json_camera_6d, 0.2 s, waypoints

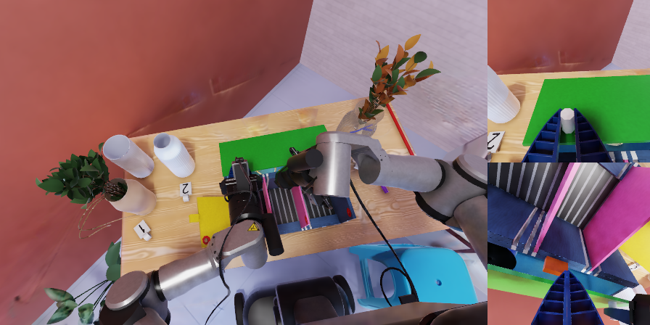R 123 33 728, -15 14 98, -78 60 -20, 0. L -17 9 743, -12 -66 74, 99 -17 1, 16. Camera 895, -5 -37 -93
{"right": {"position": [0.123, 0.033, 0.728], "rotation": [0.613, 0.790, -0.018, -0.777, 0.598, -0.199], "gripper": 0.000}, "left": {"position": [-0.017, 0.009, 0.743], "rotation": [-0.115, -0.731, -0.672, 0.986, -0.166, 0.011], "gripper": 0.016}}

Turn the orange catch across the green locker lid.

{"right": {"position": [0.123, 0.033, 0.728], "rotation": [0.613, 0.790, -0.019, -0.777, 0.598, -0.199], "gripper": 0.000}, "left": {"position": [-0.013, 0.024, 0.762], "rotation": [-0.108, -0.708, -0.698, 0.986, -0.165, 0.015], "gripper": 0.010}}
